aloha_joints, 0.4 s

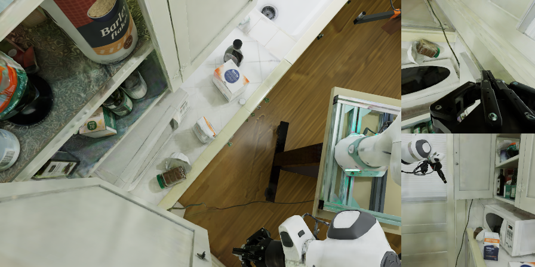R joints -2 -20 42 -133 3 156 56, 468 390 490, 56 26 -78, 15 90 41, 0. Camera 612 209 1201, 3 -14 -99, -98 -21 1
[-0.031, -0.348, 0.730, -2.329, 0.049, 2.724, 0.982, 0.00]

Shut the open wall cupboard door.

[-0.294, -0.141, 0.992, -2.150, -0.257, 2.777, 1.271, 0.00]
